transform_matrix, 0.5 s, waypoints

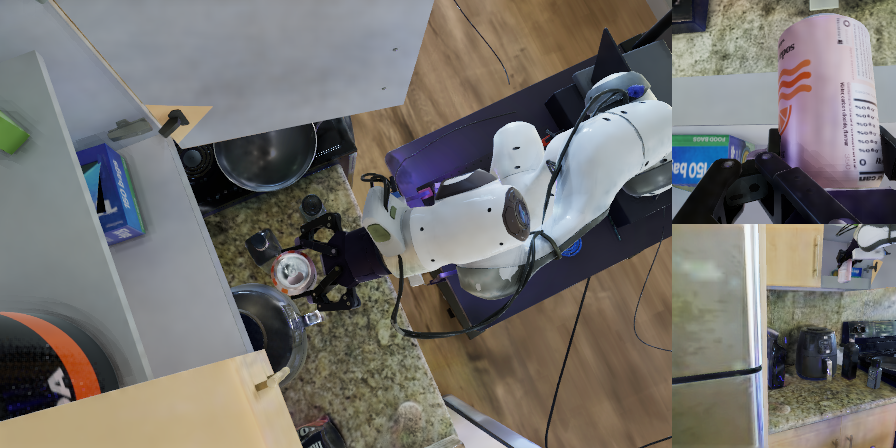R 562 14 624, 82 -22 -53, 24 97 -3, 65. Camera 540 116 1469, -8 -17 -98, -90 44 0
matrix: -0.518 0.240 0.821 0.562 0.098 0.970 -0.222 0.014 -0.850 -0.035 -0.526 0.624; gripper: 0.065

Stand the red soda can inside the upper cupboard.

matrix: -0.533 0.048 0.845 0.636 0.027 0.999 -0.039 -0.003 -0.846 0.002 -0.534 0.709
